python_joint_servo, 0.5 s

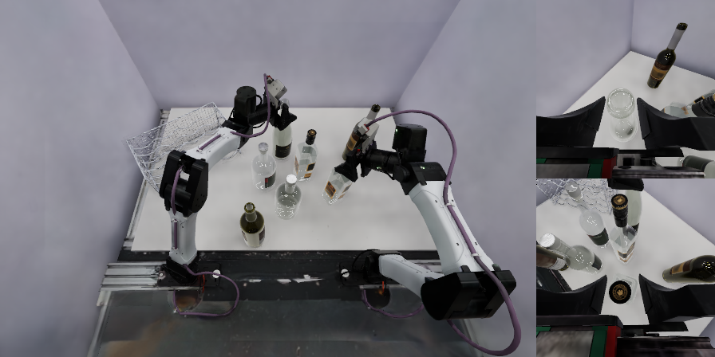R joints 2 64 60 -34 -40 -27, 299 -198 240, 58 66 -48, 75 -66 0, 64. L joints -25 119 95 18 34 3, 515 -35 243, 52 -85 -9, -86 -52 -1, 66. Camera -112 44 853, 50 -1 -87, -1 -100 0
right.servo_j([0.031, 1.121, 1.048, -0.599, -0.693, -0.478])
right.gripper.move(0.064)
left.servo_j([-0.438, 2.077, 1.663, 0.319, 0.587, 0.058])
left.gripper.move(0.066)

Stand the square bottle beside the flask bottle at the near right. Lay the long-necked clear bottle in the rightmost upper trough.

right.servo_j([0.031, 1.121, 1.048, -0.599, -0.694, -0.478])
right.gripper.move(0.010)
left.servo_j([-0.439, 2.076, 1.661, 0.315, 0.587, 0.056])
left.gripper.move(0.012)
